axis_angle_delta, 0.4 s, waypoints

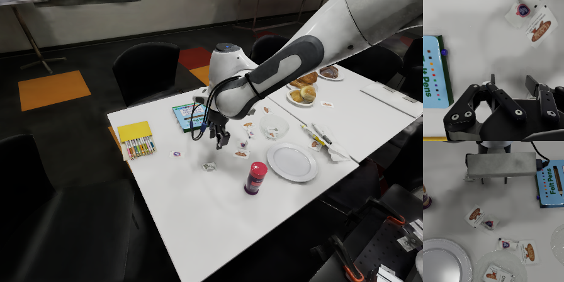R 665 166 44, 0 1 -100, -97 23 1, 61. Camera 256 527 601, 54 -45 -71, -58 -81 7

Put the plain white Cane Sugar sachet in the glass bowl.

position: -5.8 6.7 0.0; rotation: -0.07 0.03 -1.00 7.9; gripper: 6.1
